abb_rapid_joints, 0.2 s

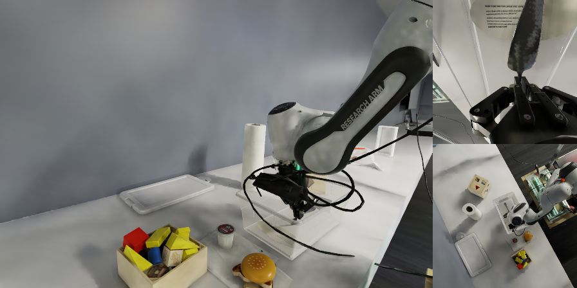R joints -52 -16 63 -152 -10 138 113, 397 0 36, -4 -37 -93, 100 -8 -1, 9. Camera 135 594 359, 72 -67 -19, -67 -74 3
MoveAbsJ [-51.6,-16.3,62.8,-151.7,-9.6,138.5,112.5], vmax, fine, tool0;
g_MoveTo 9.3;

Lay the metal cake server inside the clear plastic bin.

MoveAbsJ [-54.1,-13.5,64.9,-151.6,-11.9,140.9,114.6], vmax, fine, tool0;
g_MoveTo 0.4;
